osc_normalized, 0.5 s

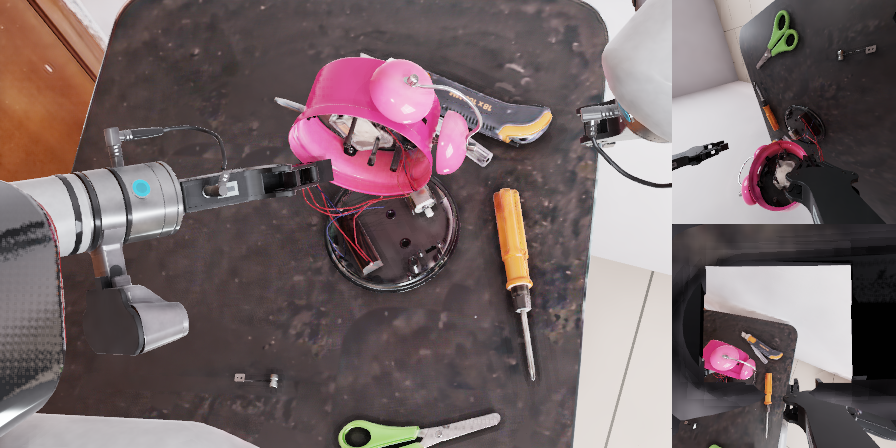R 357 -246 153, 33 5 -94, 13 -99 0, 37. L 364 5 75, 43 -67 -61, 26 74 -63, 4. Camera 1 -200 847, 37 22 -90, 8 -98 -20

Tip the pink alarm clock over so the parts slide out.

[0.000, 0.000, 0.000, 0.000, 0.000, 0.000, -0.15, -0.010, -0.060, -0.048, 0.195, -0.492, -0.175, 1.00]
